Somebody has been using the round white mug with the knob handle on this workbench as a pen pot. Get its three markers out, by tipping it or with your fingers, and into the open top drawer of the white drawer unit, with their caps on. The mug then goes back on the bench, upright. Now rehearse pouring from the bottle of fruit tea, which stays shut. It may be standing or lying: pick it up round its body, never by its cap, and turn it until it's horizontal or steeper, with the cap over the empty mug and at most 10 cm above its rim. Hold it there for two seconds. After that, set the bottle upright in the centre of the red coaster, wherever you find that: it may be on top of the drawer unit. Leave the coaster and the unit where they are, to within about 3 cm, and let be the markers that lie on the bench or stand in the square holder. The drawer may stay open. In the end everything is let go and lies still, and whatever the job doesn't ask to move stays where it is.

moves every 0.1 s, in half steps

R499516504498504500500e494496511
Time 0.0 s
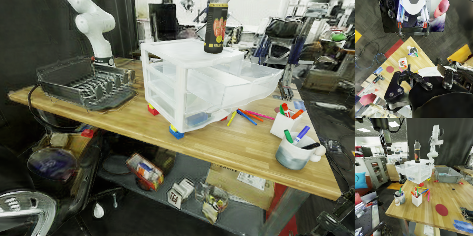C534 R594513348499600495412497453082e652434246

R494562515490514500500e478484540
R492628526479528497500e455472585
R495698531469544495500e429464635
R504752526460556492500e410466679
R520778509457562487500e402480705
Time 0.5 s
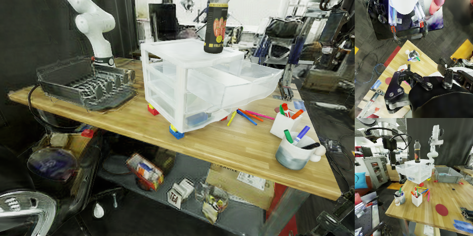C534 R594539350499598482404494472082e645430259

R517704503468548489500e427492660
R523686490472546489500e436506651
R523652482478544489500e448516626
R521620480482538491500e464516597
R514576486489524494500e476512563
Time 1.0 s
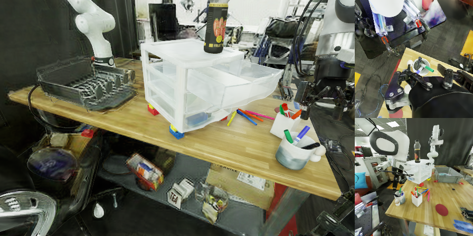C534 R600573346500594465400499498082e634431284

R504536497495514497500
R497508505500510500500
R495496507502508500500
R493492507502506502500
R495492507
